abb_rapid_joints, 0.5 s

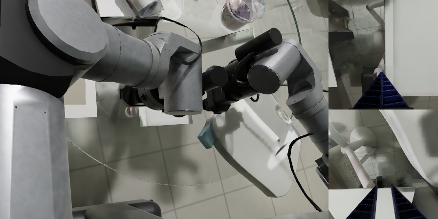R joints -29 -39 32 -97 -48 85 36, 324 -187 15, 0 8 -100, -100 -3 0, 29. L joints -83 20 -97 -84 68 62 -5, 318 -13 16, 14 1 -99, 4 -100 0, 0. Camera 147 195 720, 19 -37 -91, -8 -93 36
T_ROB_R: MoveAbsJ [-28.9,-39.2,31.7,-96.7,-48.5,85.5,35.6], vmax, fine, tool0;
T_ROB_R: g_MoveTo 29.3;
T_ROB_L: MoveAbsJ [-82.7,20.1,-97.5,-83.7,68.0,62.1,-4.5], vmax, fine, tool0;
T_ROB_L: g_MoveTo 0.0;

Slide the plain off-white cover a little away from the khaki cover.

T_ROB_R: MoveAbsJ [-29.2,-39.4,31.5,-97.0,-48.7,86.0,35.9], vmax, fine, tool0;
T_ROB_R: g_MoveTo 28.4;
T_ROB_L: MoveAbsJ [-83.1,21.0,-97.5,-84.9,68.0,62.3,-4.9], vmax, fine, tool0;
